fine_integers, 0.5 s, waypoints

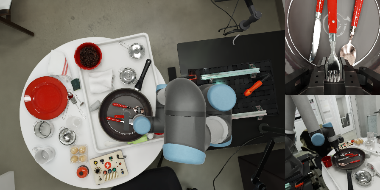R 371 54 95, 6 -8 -100, -18 -98 7, 22. Camera 354 -11 1371, -2 -5 -100, -99 14 1
37135,5353,9506,30571,-2682,947,2164

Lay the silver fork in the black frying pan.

39499,4495,7069,30634,-5451,2368,0
